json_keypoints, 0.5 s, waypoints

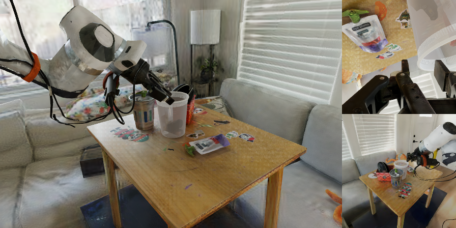R 606 48 159, 66 -25 -71, 54 82 21, 37. Camera 136 -454 391, 64 67 -39, 71 -70 -3
{"arm": {"points": [527.5, 78.2, 243.8, 591.1, 24.5, 152.8, 621.9, 71.1, 164.7]}}

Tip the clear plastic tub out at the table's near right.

{"arm": {"points": [551.5, 69.9, 219.0, 615.9, 17.3, 127.8, 645.2, 65.4, 138.8]}}
